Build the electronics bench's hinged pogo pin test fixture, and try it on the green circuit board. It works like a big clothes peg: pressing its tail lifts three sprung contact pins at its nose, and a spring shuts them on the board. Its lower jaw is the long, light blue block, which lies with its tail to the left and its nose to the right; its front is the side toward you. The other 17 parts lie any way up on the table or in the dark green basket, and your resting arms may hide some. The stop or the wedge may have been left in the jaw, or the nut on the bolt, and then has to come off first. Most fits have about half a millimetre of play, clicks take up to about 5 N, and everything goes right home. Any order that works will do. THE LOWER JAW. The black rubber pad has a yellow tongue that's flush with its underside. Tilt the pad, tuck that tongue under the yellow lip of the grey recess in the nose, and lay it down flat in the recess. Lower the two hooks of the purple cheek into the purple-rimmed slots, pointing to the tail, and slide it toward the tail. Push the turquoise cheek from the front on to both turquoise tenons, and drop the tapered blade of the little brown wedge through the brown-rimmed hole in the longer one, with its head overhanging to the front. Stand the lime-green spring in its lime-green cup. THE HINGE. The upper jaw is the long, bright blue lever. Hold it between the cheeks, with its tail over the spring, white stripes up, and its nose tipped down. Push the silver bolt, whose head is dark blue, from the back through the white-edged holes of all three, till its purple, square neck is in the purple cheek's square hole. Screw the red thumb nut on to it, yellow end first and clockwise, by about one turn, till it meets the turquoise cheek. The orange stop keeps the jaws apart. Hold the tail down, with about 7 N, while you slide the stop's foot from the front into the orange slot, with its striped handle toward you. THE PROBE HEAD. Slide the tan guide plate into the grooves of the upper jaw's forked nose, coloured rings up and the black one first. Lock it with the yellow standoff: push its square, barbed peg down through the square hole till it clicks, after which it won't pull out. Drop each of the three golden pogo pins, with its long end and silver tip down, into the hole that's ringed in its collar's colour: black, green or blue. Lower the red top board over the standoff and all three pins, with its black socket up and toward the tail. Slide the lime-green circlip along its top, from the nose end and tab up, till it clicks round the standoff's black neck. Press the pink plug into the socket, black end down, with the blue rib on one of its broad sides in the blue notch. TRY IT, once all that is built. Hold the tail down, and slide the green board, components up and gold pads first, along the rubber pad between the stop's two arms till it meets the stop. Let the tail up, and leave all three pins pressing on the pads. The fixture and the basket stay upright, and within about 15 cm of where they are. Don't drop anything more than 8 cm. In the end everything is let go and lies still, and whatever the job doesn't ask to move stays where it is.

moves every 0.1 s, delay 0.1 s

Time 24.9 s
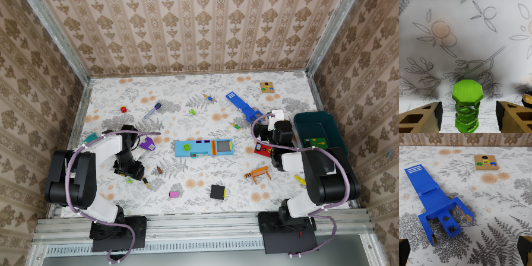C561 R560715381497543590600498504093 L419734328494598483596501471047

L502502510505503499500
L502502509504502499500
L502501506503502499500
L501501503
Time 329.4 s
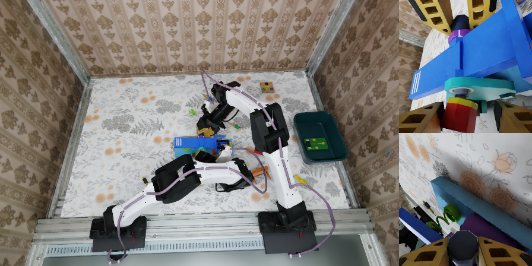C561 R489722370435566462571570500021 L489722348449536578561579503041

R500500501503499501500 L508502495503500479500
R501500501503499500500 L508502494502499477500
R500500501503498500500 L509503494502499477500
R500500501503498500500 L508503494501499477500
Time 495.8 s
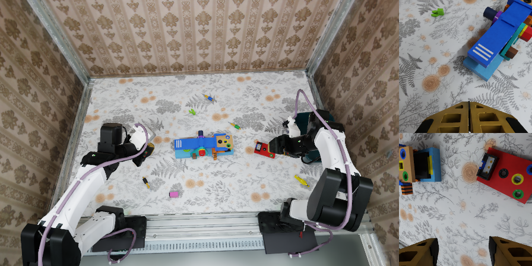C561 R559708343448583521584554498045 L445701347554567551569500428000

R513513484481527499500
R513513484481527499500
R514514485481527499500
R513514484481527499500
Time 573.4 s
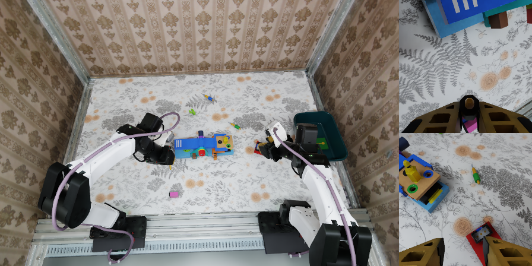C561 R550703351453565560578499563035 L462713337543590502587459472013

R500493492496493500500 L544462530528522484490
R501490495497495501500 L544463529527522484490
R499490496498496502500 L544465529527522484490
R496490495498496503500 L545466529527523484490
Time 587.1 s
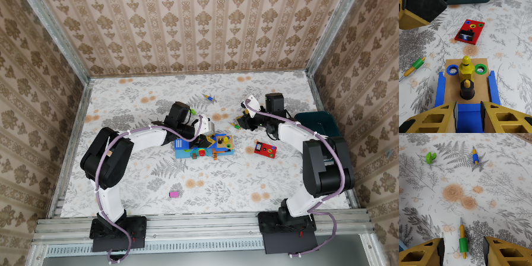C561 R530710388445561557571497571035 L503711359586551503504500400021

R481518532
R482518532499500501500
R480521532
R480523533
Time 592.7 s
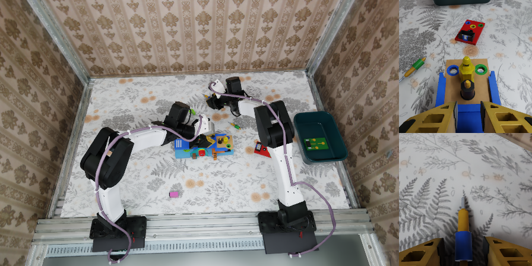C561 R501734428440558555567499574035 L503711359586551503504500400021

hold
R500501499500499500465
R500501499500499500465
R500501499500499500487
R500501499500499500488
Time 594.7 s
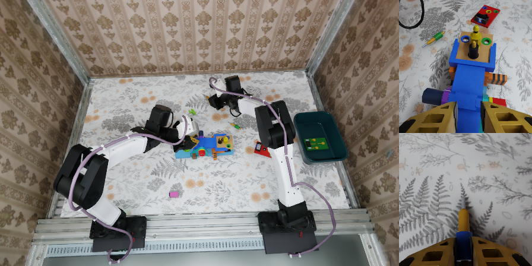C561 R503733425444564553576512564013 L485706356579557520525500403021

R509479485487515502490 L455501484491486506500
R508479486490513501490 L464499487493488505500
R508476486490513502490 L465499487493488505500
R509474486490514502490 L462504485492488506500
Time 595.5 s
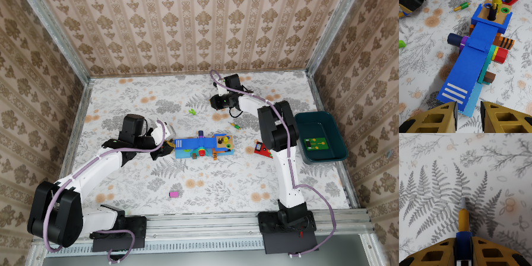C561 R506731418452574547586528543013 L462703351568563537548499412021

R508464485492515504490 L460502488494485504500
R509460483490518504490 L462499489495484504500
R510459481488520505490 L466500489495484504500
R511460477486522505490 L473501490495486503500
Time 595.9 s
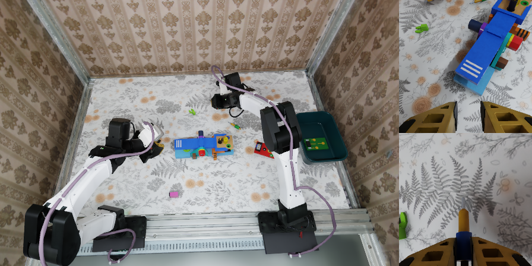C561 R507727414456578543589536527013 L450701349560565548561502421021

R512459475486523506490 L479500491496489501500
R512458474485523506490 L488502493496493501500
R513459473485523506490 L493505493495495500500
R514461472484523506490 L496506494495497500500
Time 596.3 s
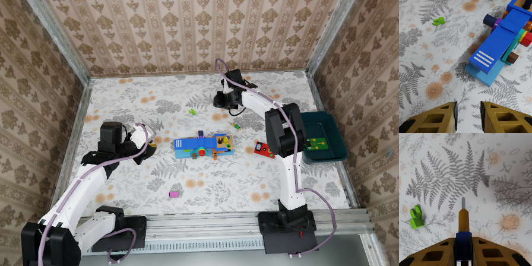C561 R510721407459583538590543503013 L446699348555564553567503426021

R514461472484524505490 L497506494495498500500
R514460472485524506490 L497505494495498500500
R514457474485524506490 L498505495495498500500
R515455474486524506490 L498504496496498500500
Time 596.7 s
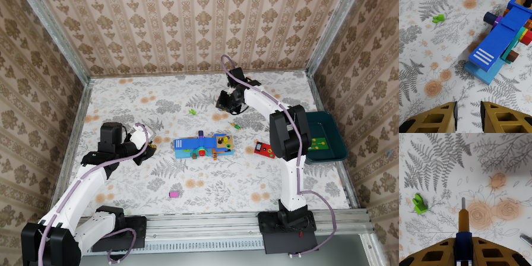C561 R513717399462588529586545477013 L445700348555566552568501427021

R515456474486524507490 L499502497
R513458472485523507490
R512459471485523508490
R513460472485523508490
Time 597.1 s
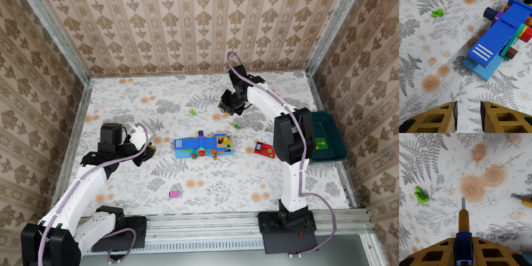C561 R514712392463590522578543454013 L445701347554567551569499428021

R514460472484524508490
R515461472484524508490
R514462472484524508490
R513464471484523508490
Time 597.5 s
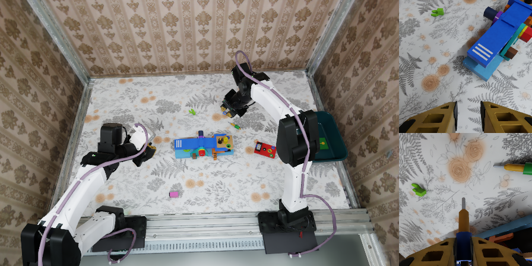C561 R517707385461591513562536430013 L445701347554567551569499428021

R512465470484523508490
R511466471484523508490
R510467471484524508490
R509469471483524508490
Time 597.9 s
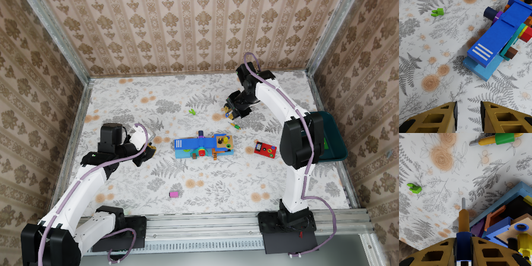C561 R518703380458590508547529416013 L445701347554567551569499428021

R509472470482523508490
R509476470482523508490
R509479469482523507490
R509482469482521507490
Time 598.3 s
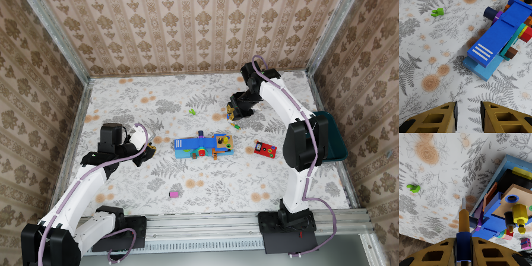C561 R519700376453588503528518406013 L445701347554567551569499428021

R508484470483520506490
R508486475485517505490
R507487477487516504490
R506487482491513504490
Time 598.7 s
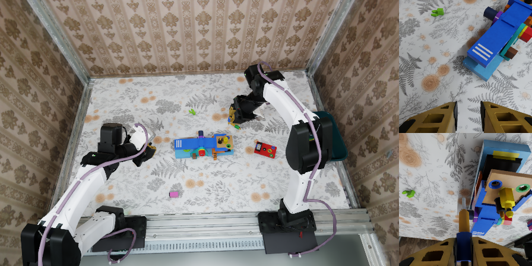C561 R519699372449586499513506401013 L445701347554567551569499428021

R505488486494511503490
R501491486497508503490
R498495485499506502490
R497497482499504501490
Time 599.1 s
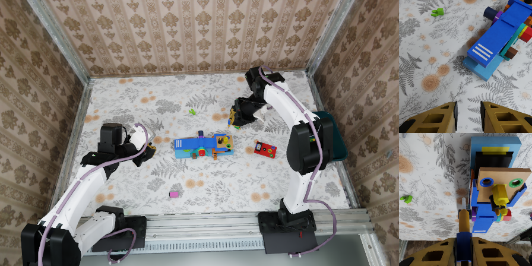C561 R520701370448585497506501400013 L445701347554567551569499428021

R496495482499503501490
R496493483
R497491485
R498492487
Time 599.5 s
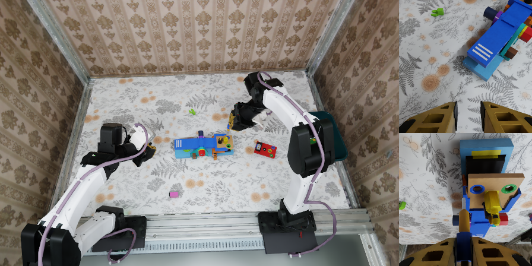C561 R519704367448586496505499400013 L445701347554567551569499428021

R499493489
R500492489
R500492489500501501490
R501493489
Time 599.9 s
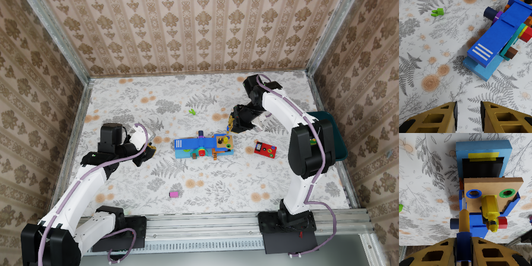C561 R518706367448585497504499400013 L445701347554567551569499428021

R501493488
R501492488
R500489490
R500488490
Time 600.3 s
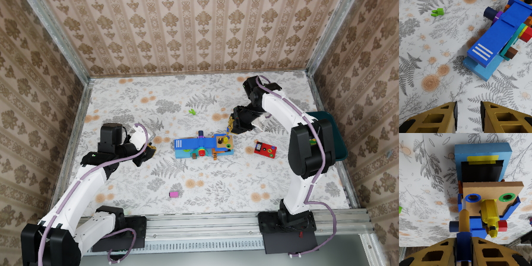C561 R518707366448585496504499400013 L445701347554567551569499428021

R500488490
R501488490
R500489491
R500492493
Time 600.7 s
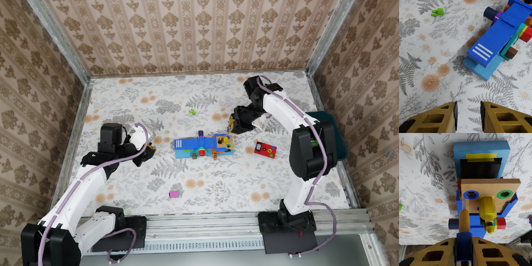C561 R519705365447585499504501400013 L445701347554567551569499428021

R500497494
R501501494496501499490
R501502495497500499490
R501502497
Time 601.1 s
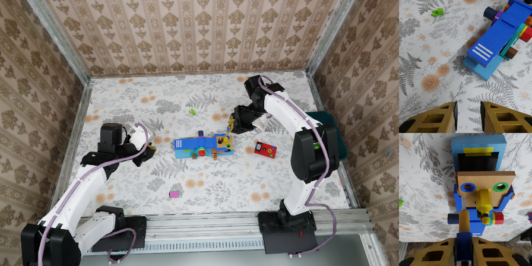C561 R518704364447585498503500400013 L445701347554567551569499428021

hold
hold
hold
hold
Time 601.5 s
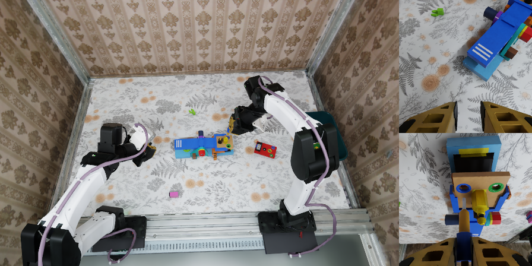C561 R518704363448585497504499400013 L445701347554567551569499428021

hold
R500503502501500499490
R500506504502500498490
R500508502
R500510501501499498490
R501508503
R501505506503500498490
R500506507503500498490
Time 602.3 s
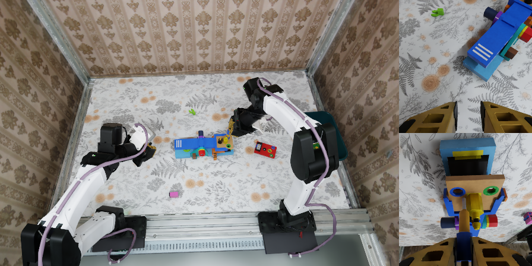C561 R518705362448585495504497400013 L445701347554567551569499428021

R500507508504500499490
R501509508504500498490
R501510507503500498490
R501509508503500498490
R501510508503500498490
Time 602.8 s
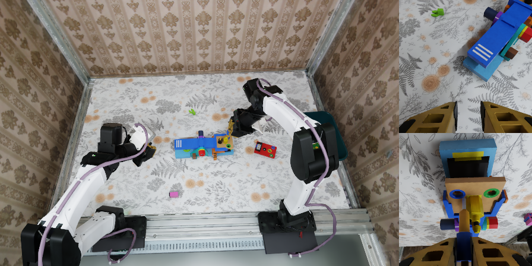C561 R518706362448585496504497400013 L445701347554567551569499428021

R501511507503500498490
R502512506
R501511506
R501509506
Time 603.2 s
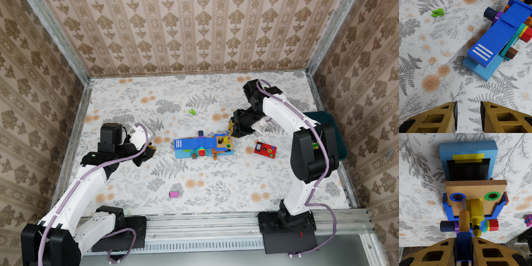C561 R518707362448585496504498400013 L445701347554567551569499428021

R501507507
R501506507
R501506507
R501506507
R502506506
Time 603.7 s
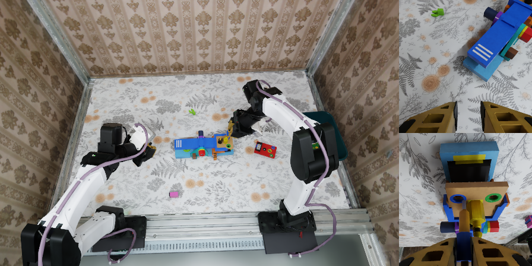C561 R518708362448585497505499400013 L445701347554567551569499428021

R502506504
R501505502
R501504501
R500503500
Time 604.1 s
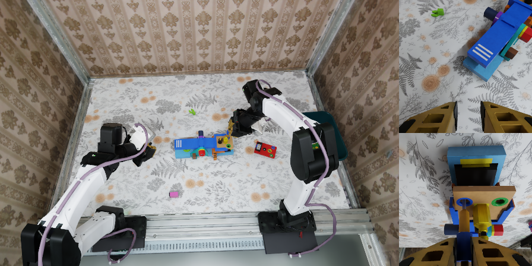C561 R518709364449586499504501400013 L445701347554567551569499428021

R500502500
hold
hold
hold
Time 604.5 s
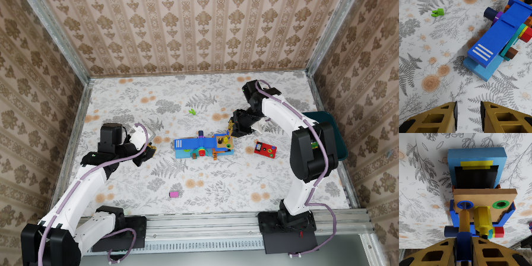C561 R518709364449586498504500400013 L445701347554567551569499428021

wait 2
R499501500500499501508
R499503501
R499504501
R498505501
R499505501
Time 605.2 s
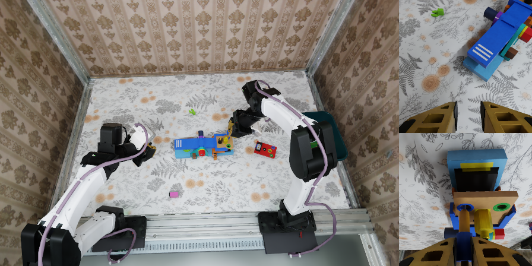C561 R518710364450586498504500400014 L445701347554567551569500428021

R499506499
R499506499
R499505500
R499505500
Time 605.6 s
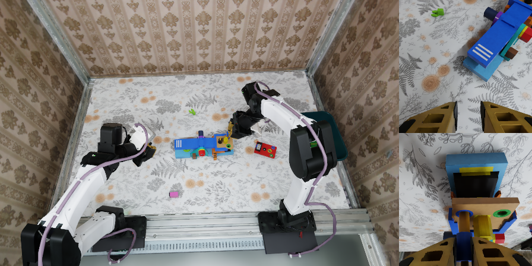C561 R519712364450586497504499400014 L445701347554567551569500428021

R499505500
R499504500
R499502500
hold
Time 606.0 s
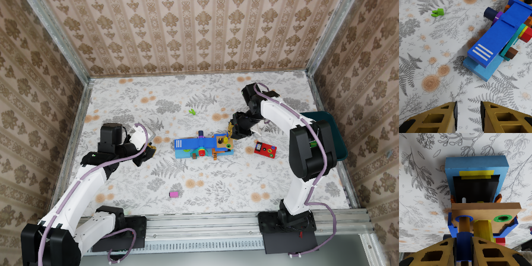C561 R519713363450586498504500400014 L445701347554567551569500428021

hold
hold
hold
hold
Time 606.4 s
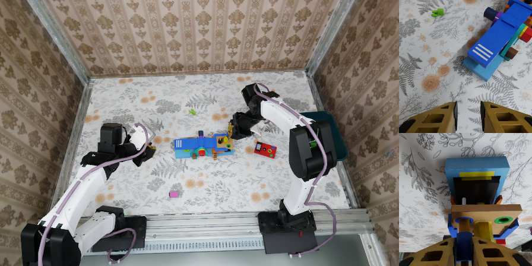C561 R519714363450586498504500400014 L445701347554567551569500428021

R500499500500500500514
R500500500499500500508
hold
hold
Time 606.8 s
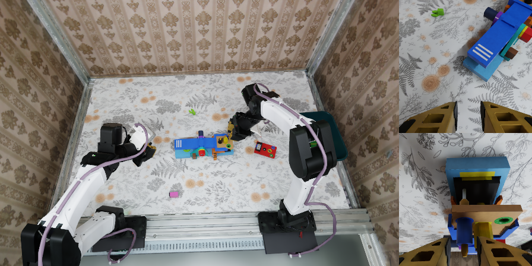C561 R518714363449586498505500400022 L445701347554567551569500428021

R506493497498501499500
R511486495497501499500
R514480498498501499500
R515473503501501500500
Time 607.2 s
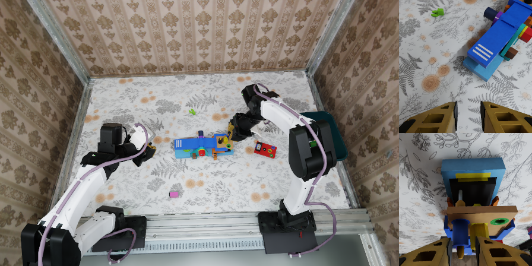C561 R519713362450586495505498400022 L445701347554567551569500428021

R512476504
R508482501
R504485498
R503486499
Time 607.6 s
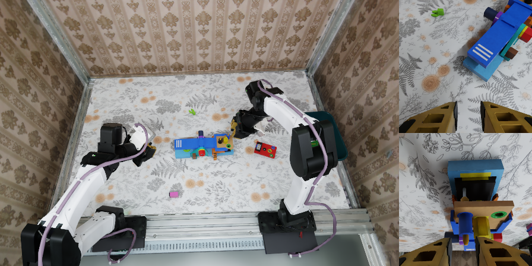C561 R521711364450586496505498400022 L445701347554567551569500428021

R503485500
R503485500
R503487501
R503489500
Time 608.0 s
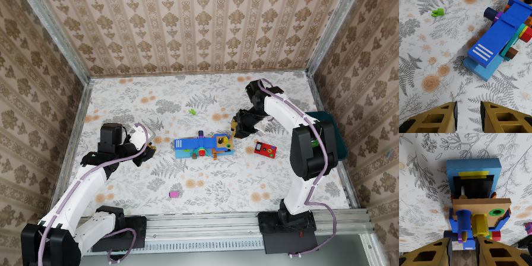C561 R522709364450586496505498400022 L445701347554567551569500428021

R502492500
R501496500
hold
hold
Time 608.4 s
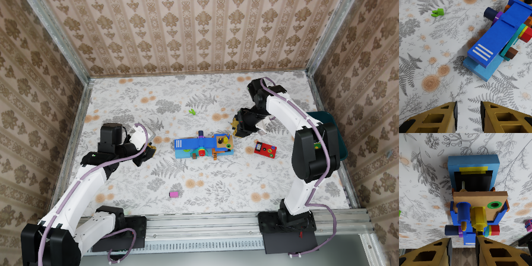C561 R522707363450586497504499400022 L445701347554567551569500428021

hold
R504500500504493498516
R508498499507487495516
R509497501510481494509
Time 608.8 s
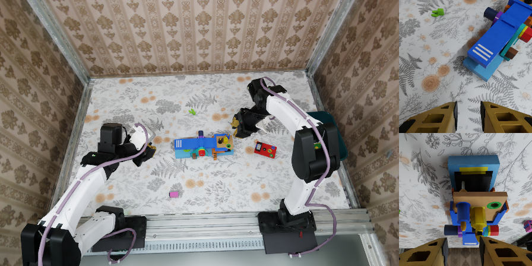C561 R523707363450586497509502400037 L445701347554567551569500428021

R510497504513479493500
R511500505514478492500
R512503505515477491500
R512504507515477491500
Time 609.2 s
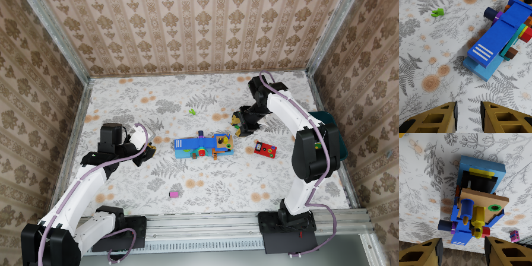C561 R524705364453588498529514405037 L445701347554567551569500428021

R512503508516476491500
R512503510516476491500
R512504510517476491500
R512505511517476491500
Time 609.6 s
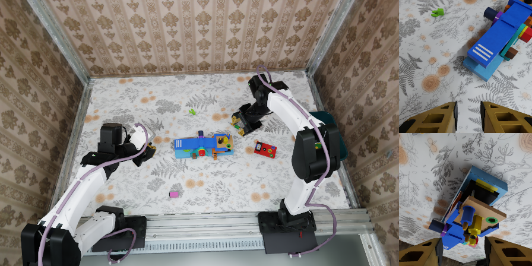C561 R526705366457590501551525417037 L445701347554567551569500428021

R512506512517476491500
R512506514518476491500
R511507515519477491500
R511508516520477491500
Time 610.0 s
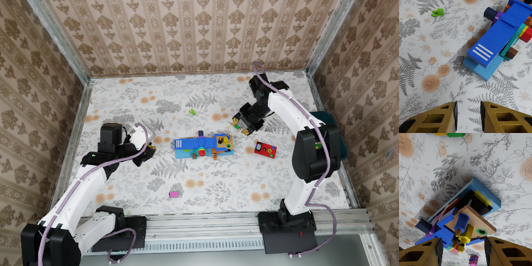C561 R528706367461592503569531435037 L445701347554567551569500428021

R510509516520476492500
R511511515520476492500
R511512516520476491500
R510512516520476491500
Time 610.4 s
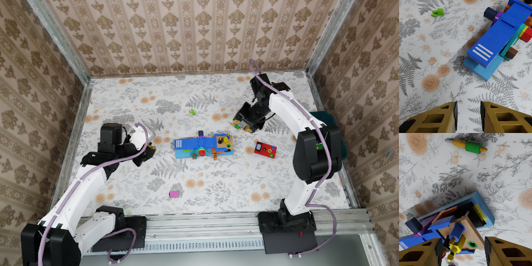C561 R530707370463593509583537458037 L445701347554567551569500428021

R509511517520476491500
R509512517520477491500
R509512517520477491500
R509512517521477492500
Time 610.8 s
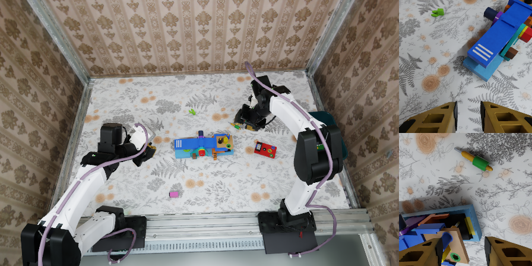C561 R532710372465592514591537483037 L445701347554567551569500428021

R509511519521477492500
R508511519521477492500
R507511520522476491500
R506512519522476491500
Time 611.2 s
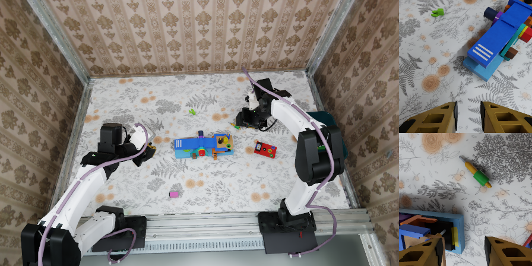C561 R533713375464591520593534513037 L445701347554567551569500428021

R506511518522476492500
R505510519522477492500
R505510519522477492500
R503509519522476493500
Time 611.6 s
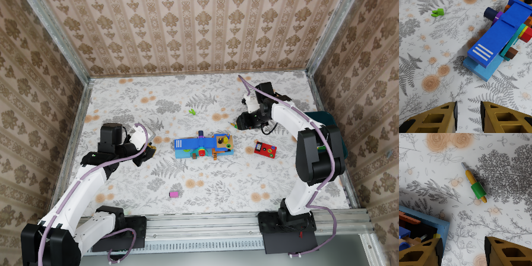C561 R534717377464590525590526536037 L445701347554567551569500428021

R502510519522476493500
R501510518521477493500
R500512516520477494500
R499514512517479495500
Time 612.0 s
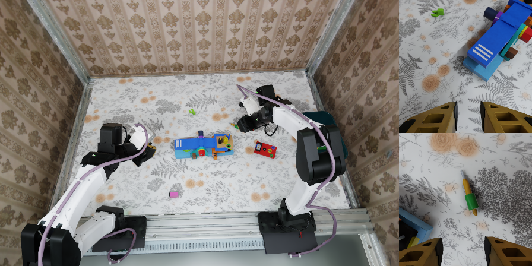C561 R535719380463588531580514558037 L445701347554567551569500428021

R500515510513482496500
R499514508510486497500
R498514508509488497500
R498518507509488497500
